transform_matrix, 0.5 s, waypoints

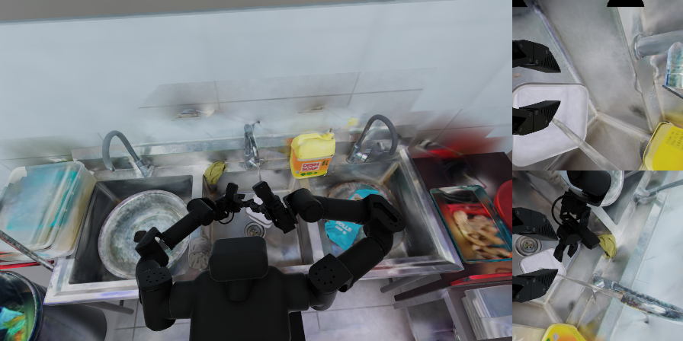R 382 -86 236, 61 29 -74, 51 -86 9, 49. L 541 -34 -67, 51 -48 -72, -59 -80 11, 48. Camera -118 -50 1254, 53 -3 -84, -8 -100 -2
right matrix: 0.607 0.508 0.611 0.382 0.428 -0.857 0.288 -0.086 0.670 0.087 -0.738 0.236; gripper: 0.049
left matrix: 0.622 -0.595 0.509 0.541 -0.371 -0.797 -0.477 -0.034 0.689 0.107 -0.716 -0.067; gripper: 0.048

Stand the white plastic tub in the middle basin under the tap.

right matrix: 0.607 0.507 0.612 0.381 0.427 -0.858 0.286 -0.085 0.670 0.087 -0.737 0.236
left matrix: 0.615 -0.599 0.513 0.517 -0.370 -0.794 -0.483 -0.011 0.697 0.107 -0.709 0.008; gripper: 0.049
